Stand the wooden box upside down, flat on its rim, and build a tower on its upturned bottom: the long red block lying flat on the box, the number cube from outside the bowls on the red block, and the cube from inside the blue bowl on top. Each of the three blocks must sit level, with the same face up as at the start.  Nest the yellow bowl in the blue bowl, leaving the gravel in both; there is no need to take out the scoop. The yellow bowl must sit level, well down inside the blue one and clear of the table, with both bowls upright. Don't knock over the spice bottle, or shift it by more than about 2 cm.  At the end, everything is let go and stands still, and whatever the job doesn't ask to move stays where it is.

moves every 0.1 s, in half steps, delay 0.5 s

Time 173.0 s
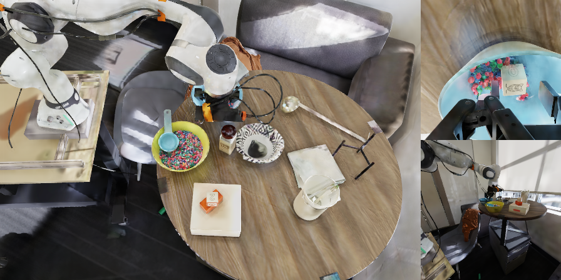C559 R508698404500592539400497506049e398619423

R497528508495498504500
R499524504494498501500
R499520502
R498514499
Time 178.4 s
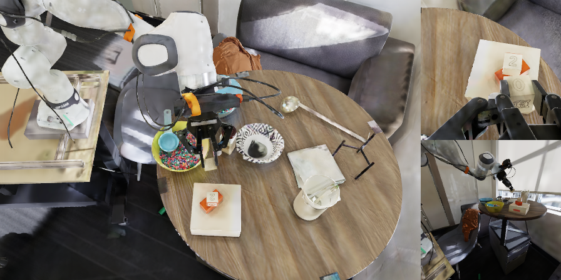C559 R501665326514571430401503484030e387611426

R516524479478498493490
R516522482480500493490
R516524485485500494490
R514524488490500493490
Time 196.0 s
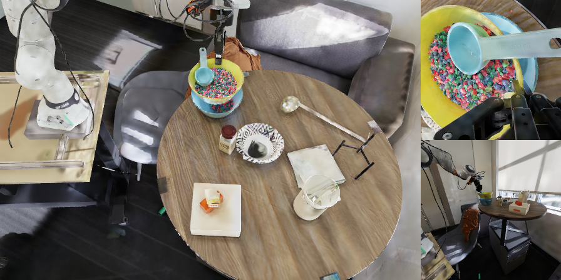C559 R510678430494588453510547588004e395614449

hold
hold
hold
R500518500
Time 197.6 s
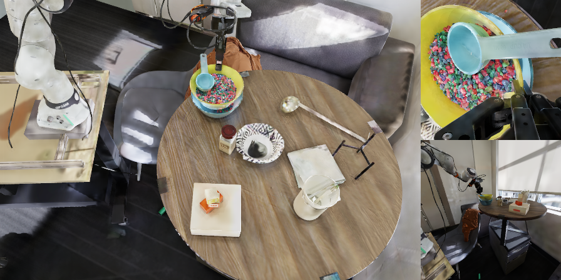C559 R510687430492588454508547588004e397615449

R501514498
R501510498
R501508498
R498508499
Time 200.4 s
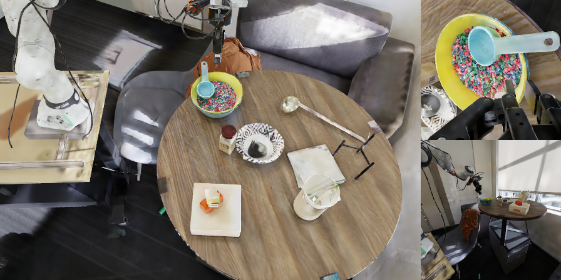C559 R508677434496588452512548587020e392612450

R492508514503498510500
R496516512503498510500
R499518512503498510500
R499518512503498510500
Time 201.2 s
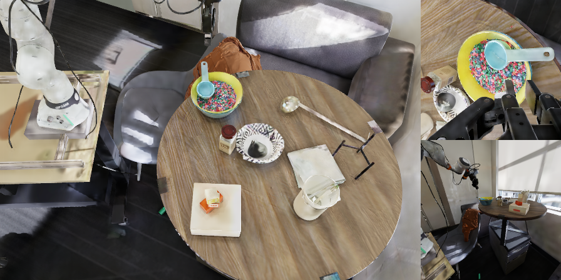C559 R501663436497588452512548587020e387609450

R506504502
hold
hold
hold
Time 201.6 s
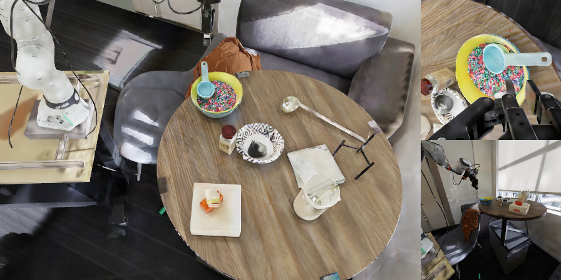C559 R501665437494587452510549587020e387610450

hold
hold
hold
hold
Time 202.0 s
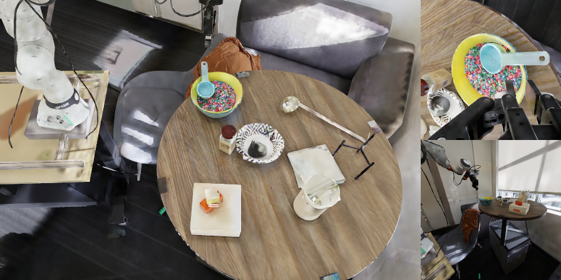C559 R501666437493588453510547588020e389610450

hold
hold
hold
hold
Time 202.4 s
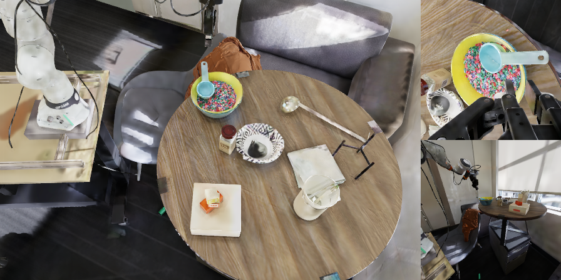C559 R502665438493588453510547588020e389610450

hold
hold
hold
hold
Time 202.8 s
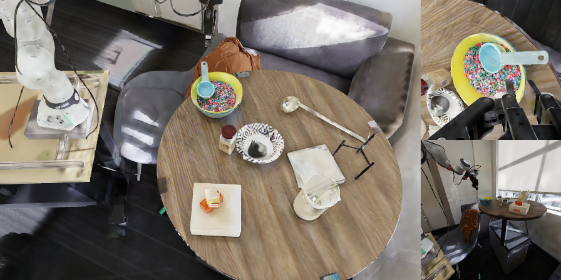C559 R502665438493588453510547588020e389610450

hold
hold
hold
hold
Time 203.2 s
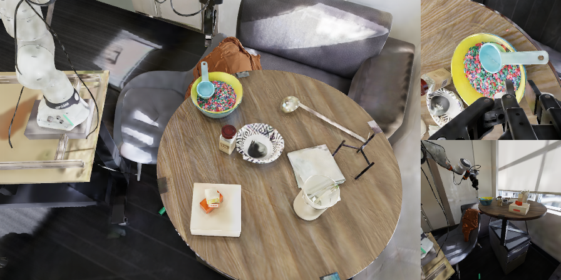C559 R502665438493588453510547588020e389610450

done
